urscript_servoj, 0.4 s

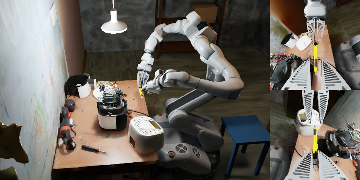R joints -26 -67 -40 -157 23 -52 30, 367 43 212, 31 67 -67, 91 0 42, 15. L joints 107 65 -53 -140 -21 11 -58, 351 166 250, 32 -65 -69, -90 0 -43, 34. Camera 583 1626 1269, -9 -82 -56, -99 11 0
servoj([-0.4490, -1.1615, -0.7025, -2.7345, 0.3929, -0.8995, 0.5171]) # right
rq_move(224) # right
servoj([1.8672, 1.1286, -0.9203, -2.4385, -0.3726, 0.1844, -1.0150]) # left
rq_move(182) # left

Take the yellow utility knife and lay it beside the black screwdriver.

servoj([-0.4496, -1.1615, -0.7004, -2.7345, 0.3922, -0.8978, 0.5179]) # right
rq_move(255) # right
servoj([1.8588, 1.1766, -0.8563, -2.4275, -0.3617, 0.1887, -0.9489]) # left
rq_move(178) # left
